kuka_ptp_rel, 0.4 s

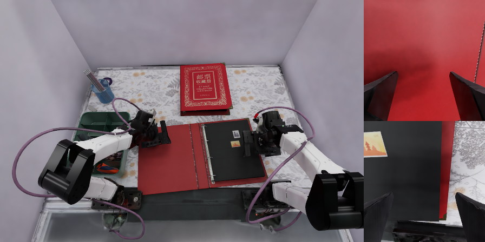R joints 2 67 35 -43 -4 2, 184 -283 49, 25 8 -96, 3 -100 -7, 92. L joints -26 82 36 -12 8 -34, 249 137 36, 41 -35 -84, 2 -92 40, 80. Camera -128 21 852, 52 2 -86, 0 -100 -2

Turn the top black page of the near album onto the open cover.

R: PTP_REL {A1 2.34, A2 0.31, A3 -0.99, A4 1.17, A5 -0.30, A6 -1.18}
R: GRIP(92.0)
L: PTP_REL {A1 -0.13, A2 -0.19, A3 -0.09, A4 -0.03, A5 -0.28, A6 -0.29}
L: GRIP(80.3)
